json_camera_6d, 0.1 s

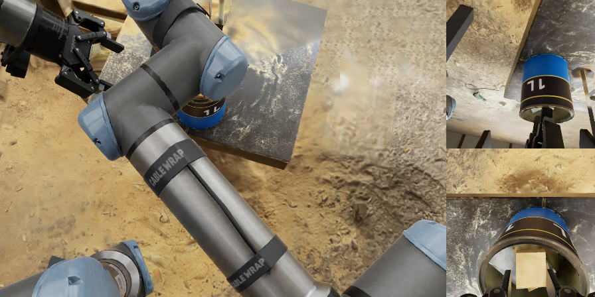R -47 -134 860, 16 23 96, -95 -23 21, 39. L -185 -140 783, 71 30 63, 0 -90 43, 88. Camera 1586, 4 -25 -97
{"right": {"position": [-0.047, -0.134, 0.860], "rotation": [-0.273, 0.945, -0.178, -0.949, -0.234, 0.214], "gripper": 0.039}, "left": {"position": [-0.185, -0.140, 0.783], "rotation": [-0.703, 0.304, 0.643, 0.002, -0.904, 0.429], "gripper": 0.088}}

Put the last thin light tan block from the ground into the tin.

{"right": {"position": [-0.050, -0.138, 0.841], "rotation": [-0.273, 0.946, -0.177, -0.949, -0.234, 0.212], "gripper": 0.079}, "left": {"position": [-0.186, -0.140, 0.783], "rotation": [-0.704, 0.304, 0.642, 0.002, -0.903, 0.430], "gripper": 0.088}}
